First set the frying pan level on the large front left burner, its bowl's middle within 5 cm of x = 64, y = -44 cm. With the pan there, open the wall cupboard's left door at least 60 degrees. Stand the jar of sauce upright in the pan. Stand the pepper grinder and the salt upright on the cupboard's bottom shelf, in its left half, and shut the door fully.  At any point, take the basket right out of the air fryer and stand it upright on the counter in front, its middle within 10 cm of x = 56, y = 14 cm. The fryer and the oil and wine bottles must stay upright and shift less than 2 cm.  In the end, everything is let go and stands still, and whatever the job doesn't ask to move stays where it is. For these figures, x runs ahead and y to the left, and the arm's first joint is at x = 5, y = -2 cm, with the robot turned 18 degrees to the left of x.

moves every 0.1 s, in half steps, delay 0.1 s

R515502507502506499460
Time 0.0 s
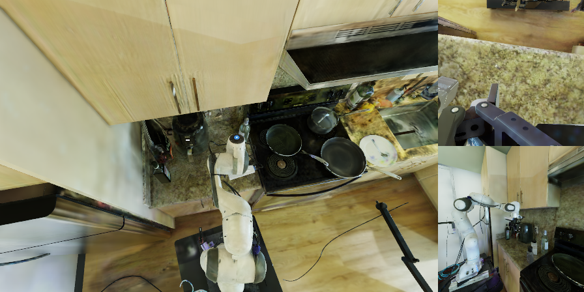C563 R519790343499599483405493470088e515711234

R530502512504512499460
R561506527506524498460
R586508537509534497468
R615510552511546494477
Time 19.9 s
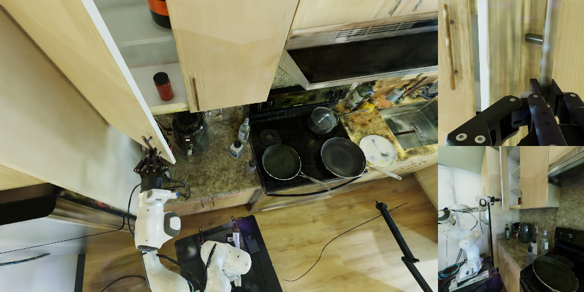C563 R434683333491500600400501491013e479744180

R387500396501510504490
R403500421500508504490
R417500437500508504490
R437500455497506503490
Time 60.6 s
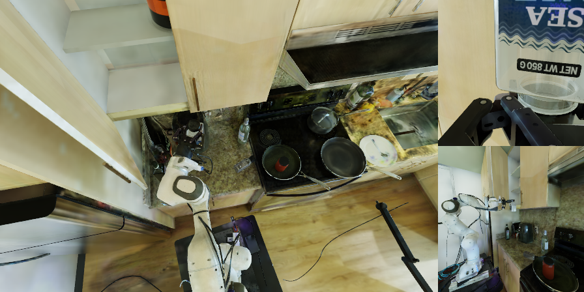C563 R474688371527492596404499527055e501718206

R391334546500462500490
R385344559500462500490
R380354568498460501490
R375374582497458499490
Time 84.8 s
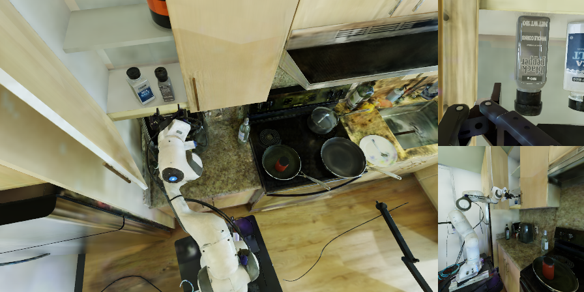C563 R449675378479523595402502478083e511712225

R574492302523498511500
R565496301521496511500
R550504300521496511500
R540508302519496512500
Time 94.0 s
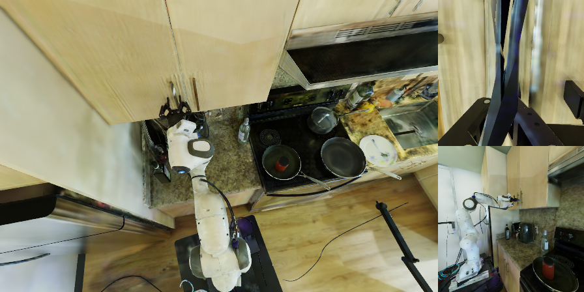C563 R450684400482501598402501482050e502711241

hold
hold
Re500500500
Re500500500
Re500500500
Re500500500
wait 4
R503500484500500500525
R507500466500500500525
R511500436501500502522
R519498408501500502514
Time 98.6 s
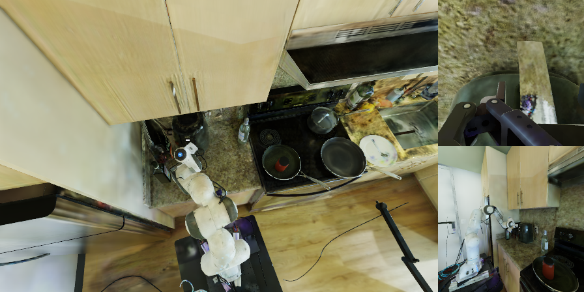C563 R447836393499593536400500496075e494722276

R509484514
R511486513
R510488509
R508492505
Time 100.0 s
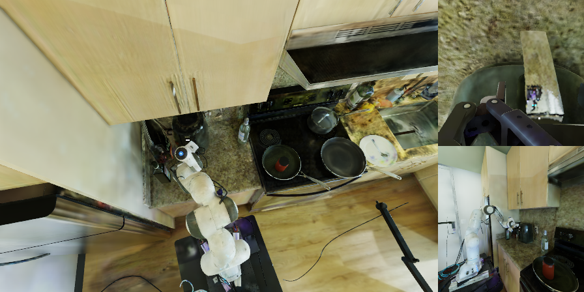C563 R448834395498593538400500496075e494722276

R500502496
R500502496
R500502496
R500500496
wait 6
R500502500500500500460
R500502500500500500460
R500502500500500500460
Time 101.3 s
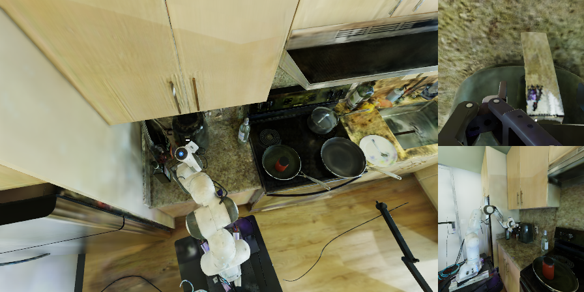C563 R449834395498593538400500496068e494722276

R500500500500500500460
R500500500500500500460
R498500501500500500460
R498500501500500500465
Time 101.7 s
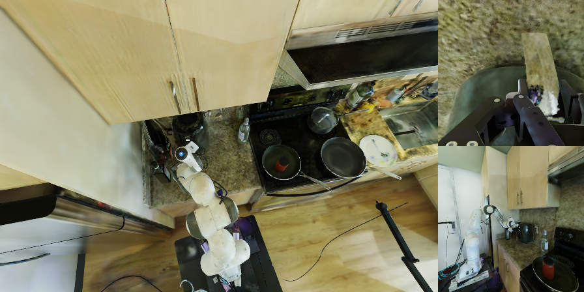C563 R449834395498593538400500496034e494722276

R494500502501500502468
R494500502501500502468
R494500502501500502468
R494500502
R494500502
R494500502
R494500502
R496500489
R495500476
R497500456
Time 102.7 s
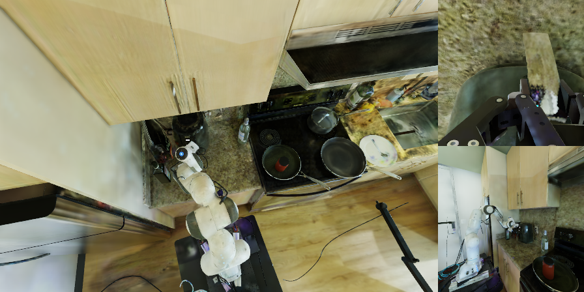C563 R449834395498593538400500496032e494722276

R498500437
R499498411
R502498389
R504496371
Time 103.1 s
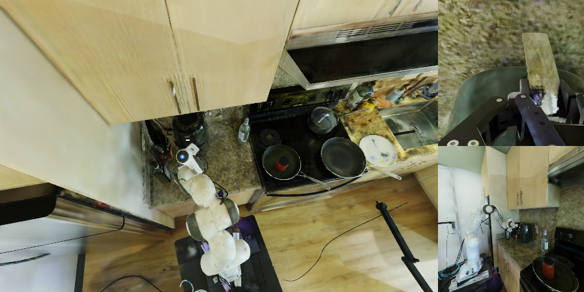C563 R449835391497592539400498495032e495721273

R508496361
R511496357496502495490
R514494358
R522492362
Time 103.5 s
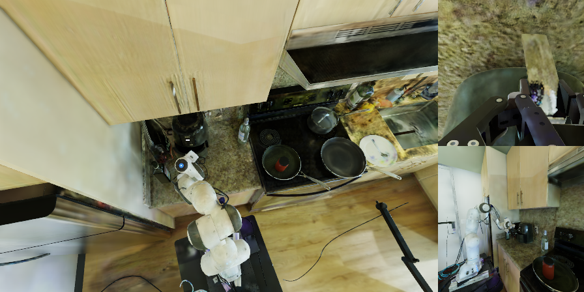C563 R448835378496592539400499494033e497717266

R528490366
R542486376
R554482386
R565476399504506500490
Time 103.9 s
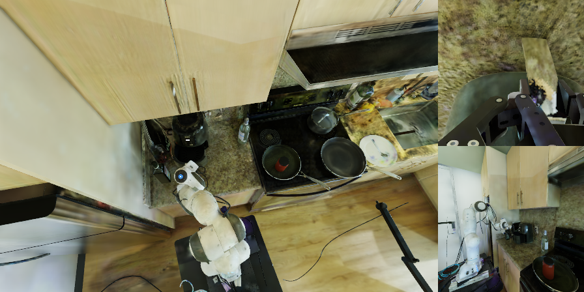C563 R450838361497593536400500493033e501713255

R571472408504506500490
R574472417504506500490
R576472423504506500490
R572482429504506500490
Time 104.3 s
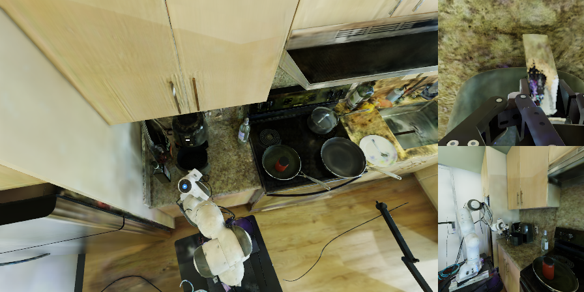C563 R457837349497593537400500494033e505711244

R568492435
R557494447
R551496460
R542496474
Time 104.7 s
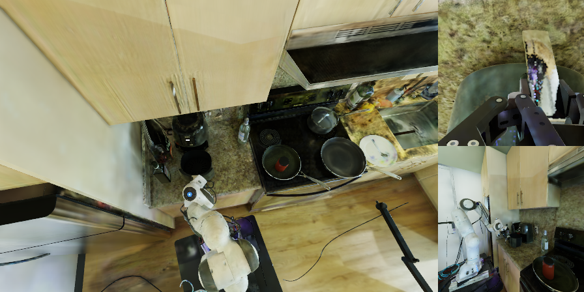C563 R463836340497593538400499495033e510711234

R533496486
R528496494
R525496499
R523496500
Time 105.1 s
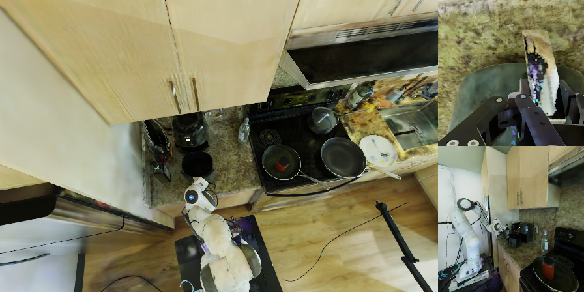C563 R465836338497592538400499495033e512711230

R522496501
R517498500
R511498500
R507498502
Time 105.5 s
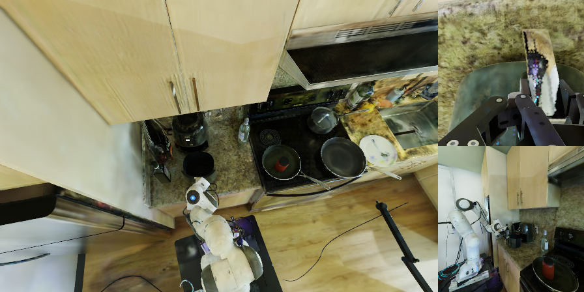C563 R467835338497592538400499495033e513711229

hold
hold
hold
R501498502499500498538
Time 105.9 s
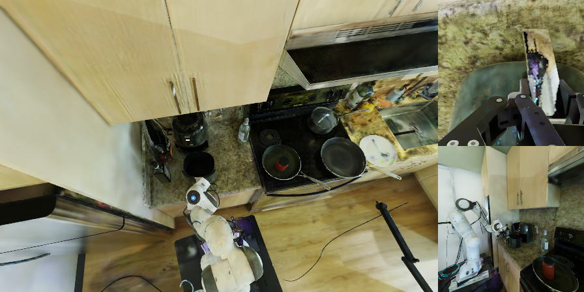C563 R467835337497592538400499496033e513711229

R501498502499500498538
R501498502499500498538
R495498504500498500530
R490488497500498500522
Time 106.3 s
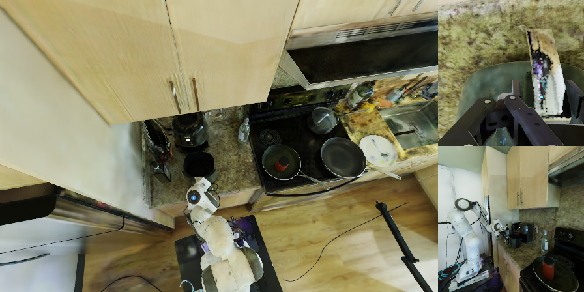C563 R469835338498592538400500497053e513712228

R491478493500498500513
R492460484
R488446474
R486432467
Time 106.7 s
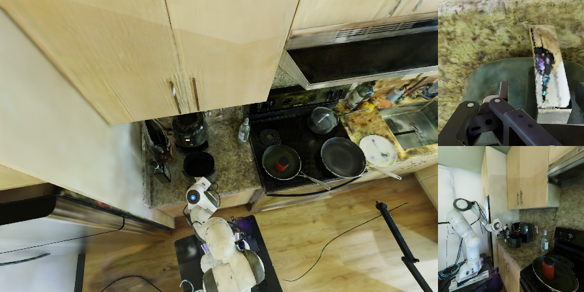C563 R470832338500592539400501496071e515712225

R484422463
R484406463
R484394463498498505500
R486394467498498505500
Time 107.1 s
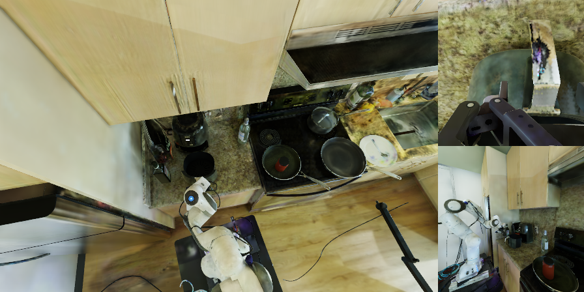C563 R470820334501592539400502497071e522716214

R485398469498498505500
R482418475496496506500
R479438478496496506500e541518483
R479466484496496506500
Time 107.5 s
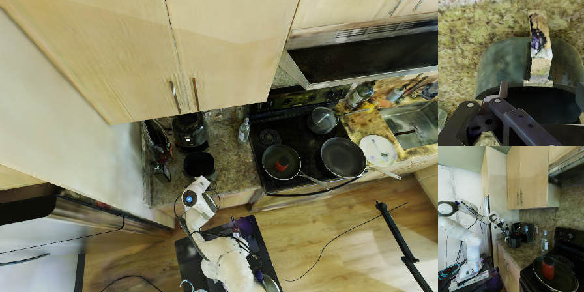C563 R471805331501592540400503497071e529721205

R477488489494496507500
R478500493494496507500
R479504495495498504500
R479504495495498504500
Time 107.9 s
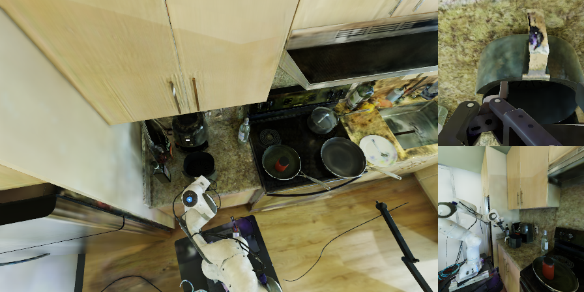C563 R471801330500592540400502497071e532722203

R479504495495498504500
R479504495495498504500
R485504499
R492504501
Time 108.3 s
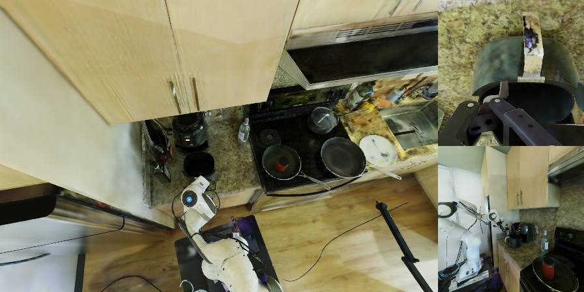C563 R469801329499592539400500496071e532722204

R497504503
R499502503
hold
hold
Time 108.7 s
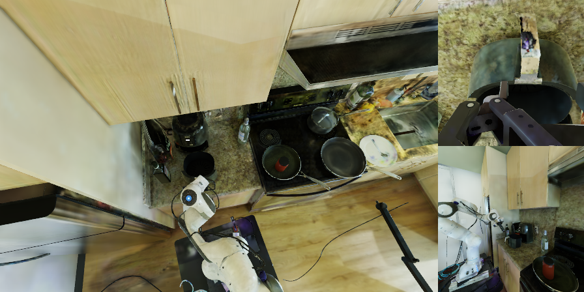C563 R468802329498593538400500496071e532721205

hold
hold
hold
hold
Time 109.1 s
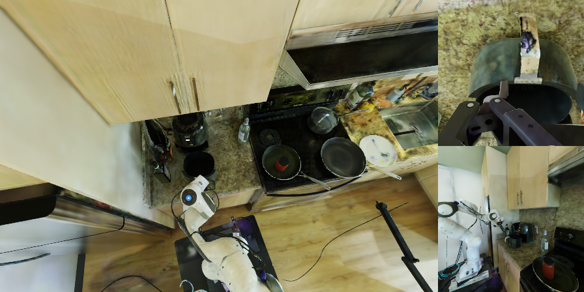C563 R468802329498593538400500496071e532721205

hold
hold
hold
hold
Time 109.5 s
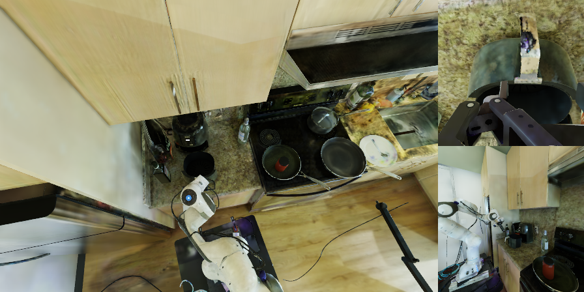C563 R468802329498593538400500496071e532721205

hold
hold
hold
hold
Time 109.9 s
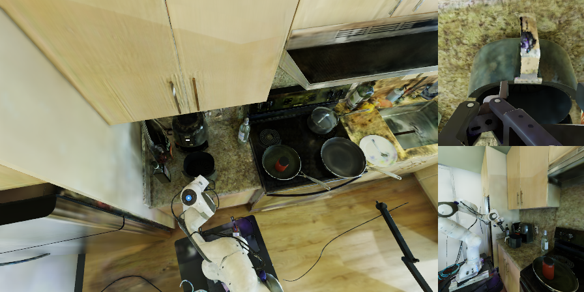C563 R468802329498593538400500496071e532721205

done
